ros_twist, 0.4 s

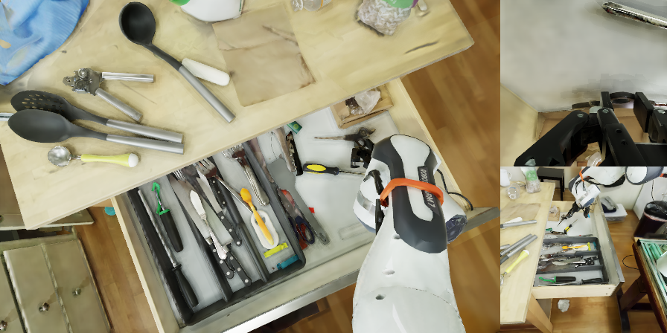R 610 -502 -161, 63 -10 -77, 17 99 1, 29. Camera 533 -155 622, 15 -5 -99, -32 -95 0

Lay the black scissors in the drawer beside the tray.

twist: {linear: {x: 0.001, y: 0.000, z: 0.000}, angular: {x: 0.00, y: 0.00, z: 0.00}}
gripper: {position: 0.000}
